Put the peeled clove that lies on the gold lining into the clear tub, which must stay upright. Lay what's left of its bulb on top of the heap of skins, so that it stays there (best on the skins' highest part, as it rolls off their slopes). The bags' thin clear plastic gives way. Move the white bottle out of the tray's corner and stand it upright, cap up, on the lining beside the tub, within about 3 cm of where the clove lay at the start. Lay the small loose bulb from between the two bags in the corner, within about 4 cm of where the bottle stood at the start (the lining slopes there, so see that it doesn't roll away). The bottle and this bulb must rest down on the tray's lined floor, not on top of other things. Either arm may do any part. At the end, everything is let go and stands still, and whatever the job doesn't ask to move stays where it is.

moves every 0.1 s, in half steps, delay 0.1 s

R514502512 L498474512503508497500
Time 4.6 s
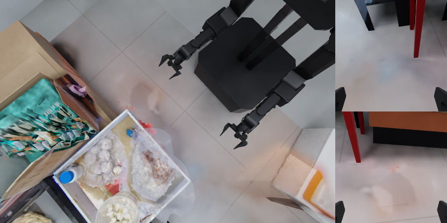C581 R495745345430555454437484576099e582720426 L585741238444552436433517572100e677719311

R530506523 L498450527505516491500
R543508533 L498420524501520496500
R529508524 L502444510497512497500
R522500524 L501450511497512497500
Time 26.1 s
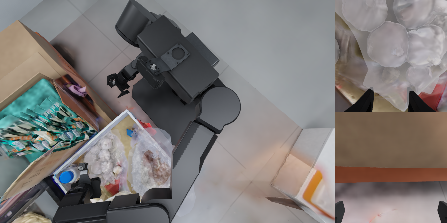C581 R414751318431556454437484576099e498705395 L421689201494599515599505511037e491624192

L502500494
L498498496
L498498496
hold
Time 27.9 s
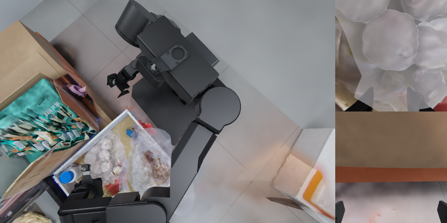C581 R414751318431556454437484576099e498705395 L420696198493599514599505512037e489625193

L500524513e485486511
L503526513e484480513
L509520505497504495500
L498508512
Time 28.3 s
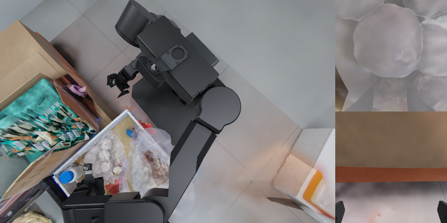C581 R414751318431556454437484576099e498705395 L420699198493599513599505511037e488623193

L499508510
L500508513
L499508510
L499508510
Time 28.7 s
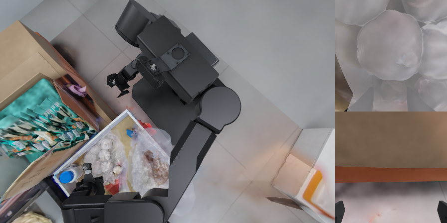C581 R414751318431556454437484576099e498705395 L420699199493599514599505511037e488623194

L499508510
L501506508
L502504504
L502504501
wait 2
L500502500498500499495
L500502500498500499495
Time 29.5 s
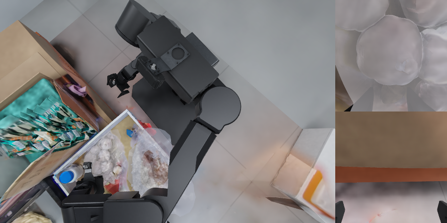C581 R414751318431556454437484576099e498705395 L420699200494599513599505510034e487623194

L499500502500500500492
L500500500500498500492
L501500498500498500492
L500502497500500500492
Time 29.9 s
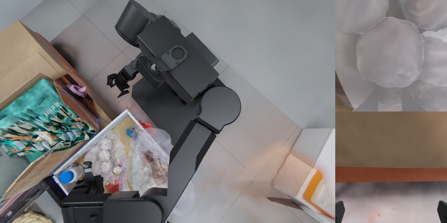C581 R414751318431556454437484576099e498705395 L420699200494599514599504510024e487623194

L501502496500500500492
L500500497500500500495
L500500500500498500506
hold
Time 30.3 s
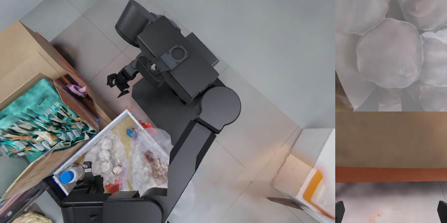C581 R414751318431556454437484576099e498705395 L420700200494599512599504510024e487623194

hold
hold
hold
hold
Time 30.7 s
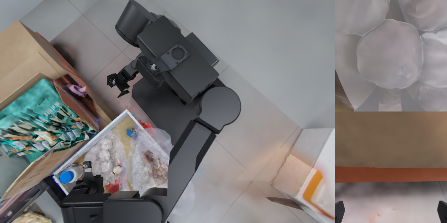C581 R414751318431556454437484576099e498705395 L420699200494599514599504510024e487622194

L500492497
L501484496
L502452494500494500500
L501416493500488503500e507422511
L518404481495484503500e530396504
L552412475490482499500
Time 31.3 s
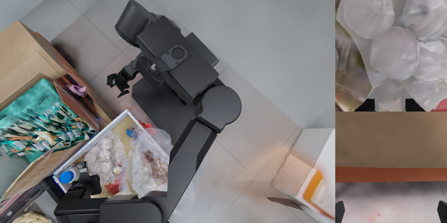C581 R414751318431556454437484576099e498705395 L420686202492598516598505518024e490613194

L577456489494486498500
L588484501497490495500
L588492516499492494500
L557496513
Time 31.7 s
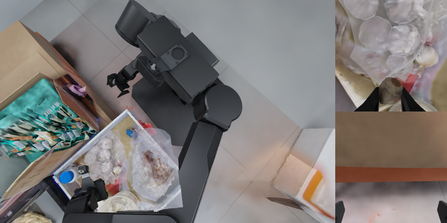C581 R414751318430556454437484576099e498705395 L433679201491599512595505530024e501600192

L557490513500496497500e558496478
L565492513501490498500e573504472
L583488520506490502500
L554492514
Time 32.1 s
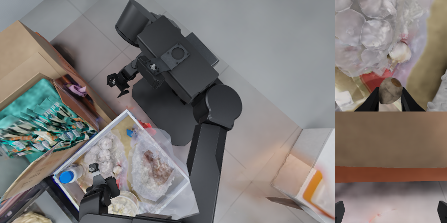C581 R414751318430556454437484576099e498705395 L444678202490599511593505538024e512598188

L554488519501498498500
L563490518498492499500e571512481
L584486518501490498500e596518476
L551490519506496502500
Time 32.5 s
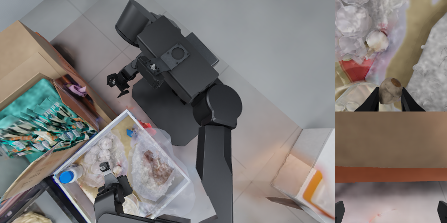C581 R414751318430556454437484576099e498705395 L456674203490599510590505544024e525597186

L550496521503498500500
L560490522500492500500
L583484520502490501500e597518493
L557492513e567526491
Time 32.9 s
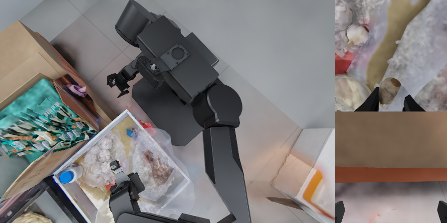C581 R414751318431556454437484576099e498705395 L467673205490599508587505549024e538599184

L549494523504494501500
L559494523503490500500
L580490523502490501500
L555492515502494501500
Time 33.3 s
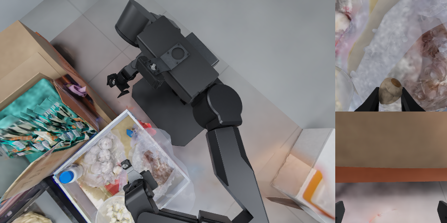C581 R414751318431556454437484576099e498705395 L478671207488599508583505556024e551602184

L543506517503494500500e547524503
L542514515501490498500e546530502
L547518519504490501500
L538516516503492500500
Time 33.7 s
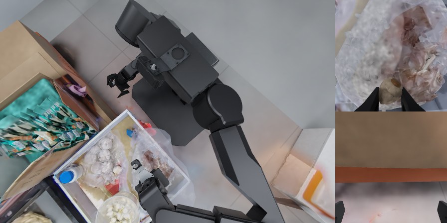C581 R414751317431556454437484576099e498705395 L486672208487599508578505562024e561605185

L523510514
L514516509
L509520505501498498500
L509522505
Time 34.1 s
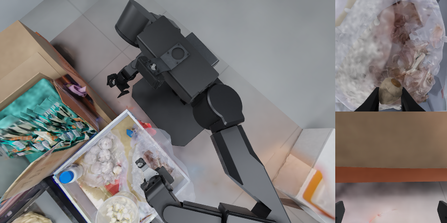C581 R414751317431556454437484576099e498705395 L487674209487599508577505564024e565607185

L508522506
L509522508501498498500
L510522506
L510520506
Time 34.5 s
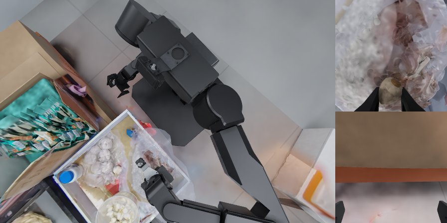C581 R414751317431556454437484576099e498705395 L487677209487599507576506565024e564608185

L509514505
L509508505
L509506505e508514499
L509506505
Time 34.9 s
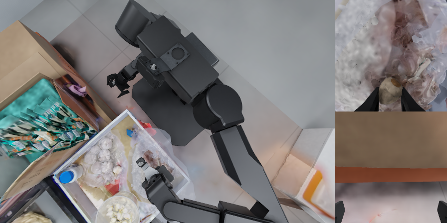C581 R414751317431556454437484576099e498705395 L488679209488599507576505565024e564609184

L505504507
L503500505
L503500503
hold
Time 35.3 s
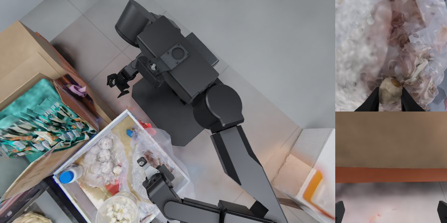C581 R414751317431556454437484576099e498705395 L488679210488599508576504565024e565610184

hold
hold
hold
hold
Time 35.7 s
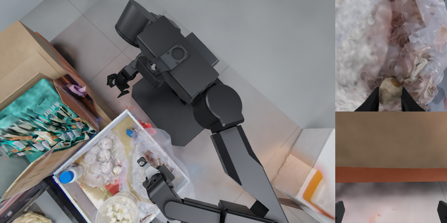C581 R414751317431556454437484576099e498705395 L488679210487599508576504565024e565610184

hold
L500502500500498500517
L500502500500498500517
L502502501500500500511
hold
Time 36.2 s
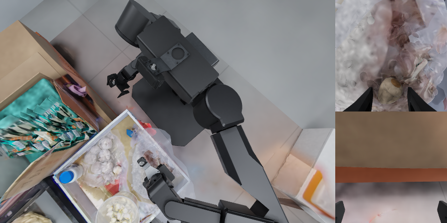C581 R414751317431556454437484576099e498705395 L488679210487599508576504565039e565611184

hold
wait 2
L500492500
L500482500
L488452498
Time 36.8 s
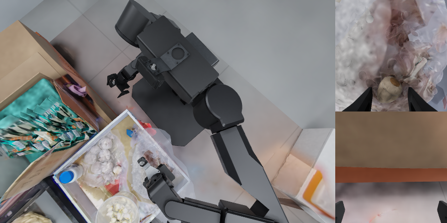C581 R414751317431556454437484576099e498705395 L489679210489599508576503565039e565610185

L477424494
L446444481495504503500
L423478477494508498500
L419498479495508493500
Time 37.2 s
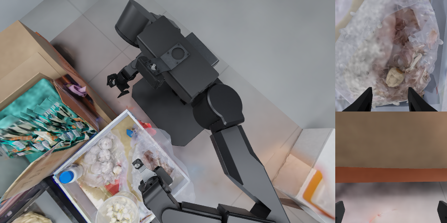C581 R414751317431556454437484576099e497705395 L483669209489599508577503563039e560606185

L421506478498506493500
L421510478500504494500e403478497
L419512479500504494500e401480500
L423514477495506491496
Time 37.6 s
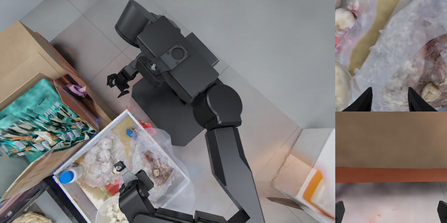C581 R414751317431556454437484576099e497705395 L468670206493599508581501558039e542602183

L421516476495504493500
L423520477498504493500
L423518477498504493500
L418514476497502495500
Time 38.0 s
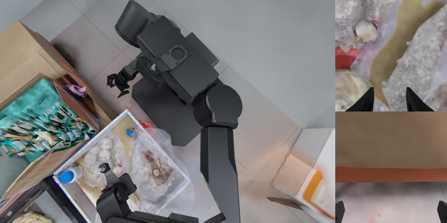C581 R414751317431556454437484576099e497705395 L454673203499600507584497554035e524601185

L419512479497504495500
L419514479498504496500
L416514479498502496500
L419514479497502495500
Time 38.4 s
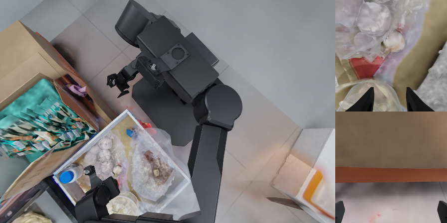C581 R414751317431556454437484576099e497705395 L440676200503600506587494550035e507604189

L419518479497504495495
L426522480497502495495
L437524479498500496500
L454516483
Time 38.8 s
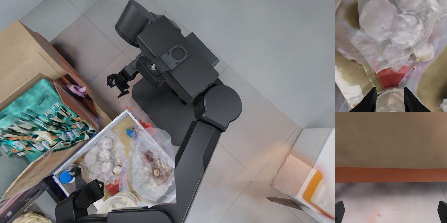C581 R414751317431556454437484576099e498705395 L427680197507600506589491545030e493608194

L476520485
L495524491
L501526496
L500520500e493508502
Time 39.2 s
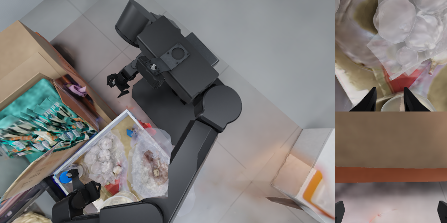C581 R414751317431556454437484576099e498705395 L425684195508600505588491546030e488612196

L501514496e496504502
L505514491
L504514493
L507518495
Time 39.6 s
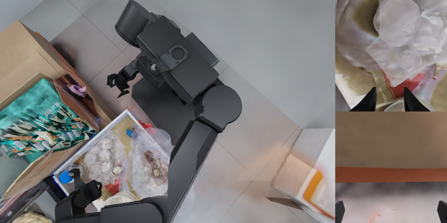C581 R414751317431556454437484576099e498705395 L425687195507600505588491546030e488613195

L503514497
L501506498
hold
hold
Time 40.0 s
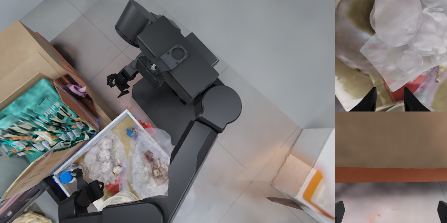C581 R414751317431556454437484576099e498705395 L426689195507600505588491546030e489615194

hold
L510516498
L521532497
L522528502
L517526504
L509520505
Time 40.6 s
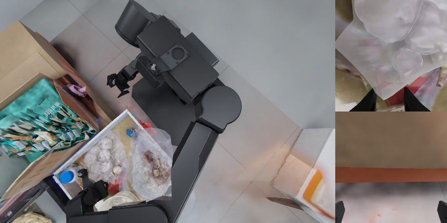C581 R414751317431556454437484576099e498705395 L429694194507600505588491547030e491618192

L510520503
L510522498
L504518495
L501516498
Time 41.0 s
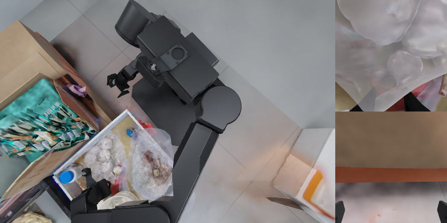C581 R414751317431556454437484576099e498705395 L431698194507600505588491546030e493620191

L501510496
L501510496
L501512493
L502516491
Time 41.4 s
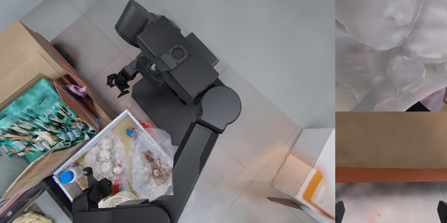C581 R414751317431556454437484576099e498705395 L431700194507600505589491546030e493622191

L501514490
L499508492
L501506493
L501506493
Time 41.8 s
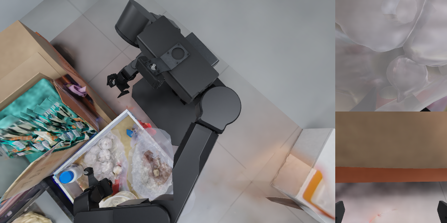C581 R414751317431556454437484576099e498705395 L431700194507600506589491545030e493623191

L502508494
L502506494
L501506496
L501506496
L503506497
L501506498
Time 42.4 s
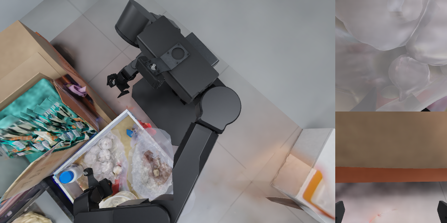C581 R414751317431556454437484576099e498705395 L431700193506600506589491546030e493623191

L501506498
L501504498
L501506498
L501506498
L501506498
L501506498
L501506498
L503506497498500499495
L503506497498500499495
L503506500500500497492
L504504501500502497492
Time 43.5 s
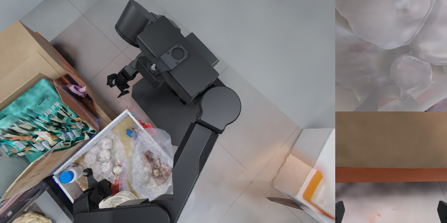C581 R414751318431556454437484576099e498705395 L430701193506600506588492547022e492623191

L503504503500502497492
L502504507500502497492
L503504505500502497495
L503504503498502499495
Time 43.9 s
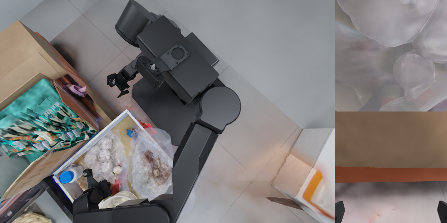C581 R414751318430556454437484576099e498705395 L430701192506600505588492547019e492623191

L503504503498502499506
L503504505
L502504507
L502504507
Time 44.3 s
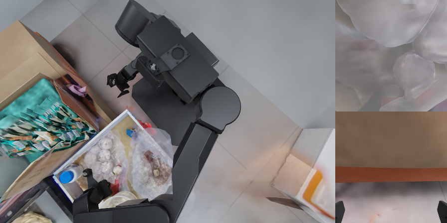C581 R414751318430556454437484576099e498705395 L430701192506600505588492547019e492623191

L502504507
L502504507
L502504507
L502504507
L502504507
L502504507
L502504507
L502504507
L502504507
L501496508
L499488510
L497450519
L491412526
L481384526497506503500
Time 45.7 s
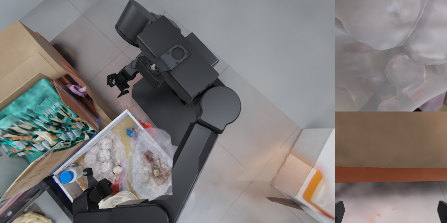C581 R414751318430556454437484576099e498705395 L432696195510599506587488547019e492618192

L477378525498504506500
L481388526495506503500
L486392530497506503500
L495410509496494505500
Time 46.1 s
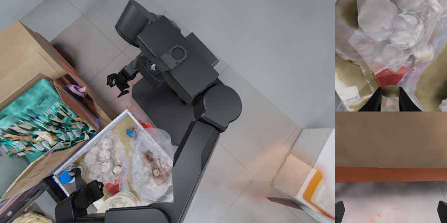C581 R414751318430556454437484576099e498705395 L429675199509599507587489548019e493604195

L506428492495482506500
L521458481496474505500
L529470472496466505500
L533480467499464504500
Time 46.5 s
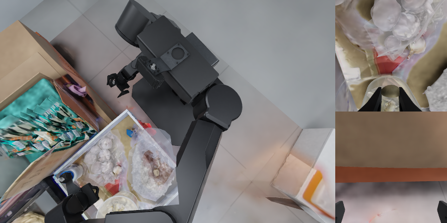C581 R414751318430556454437484576099e498705395 L432668194506600505575493565019e498596195

L533482467498466506500
L534486466498464506500e564500473
L536486463498466506500e567506470
L528486469502466510500
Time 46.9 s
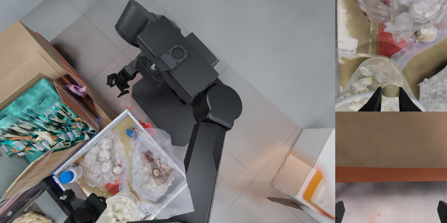C581 R414751318430556454437484576099e498705395 L439667185502600503554496584019e508595191

L530494470499466507500
L529494472498468506500
L530492470498466506500e552510484
L524488471496464507500e551512483
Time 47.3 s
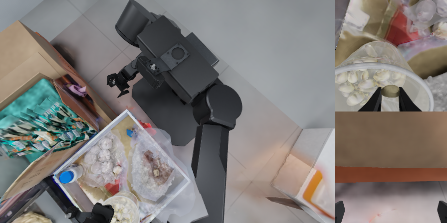C581 R414751318430556454437484576099e498705395 L445669177501600501528499596019e517597187

L517492480499466510500
L513520490501484506500
L508532496
L511534493
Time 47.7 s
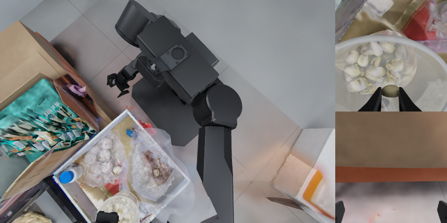C581 R414751318430556454437484576099e498705395 L448673172497600500513500599019e523600185

L511524493e513528487
L504514495e512526489
L495510503503498505500
L490502502
